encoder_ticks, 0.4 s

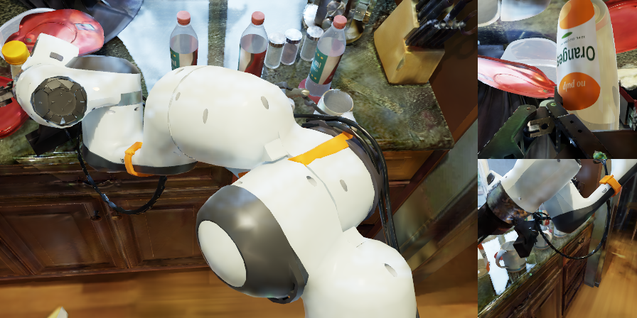R joints 24 27 21 -98 -77 171 68, 562 590 383, 60 50 -62, -65 76 -1, 55. Camera -27 197 1091, 54 -4 -84, 7 -99 9
2321,2354,2287,933,1176,3990,2824,55

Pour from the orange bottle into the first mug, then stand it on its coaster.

2337,2348,2389,1030,1346,3692,2493,14
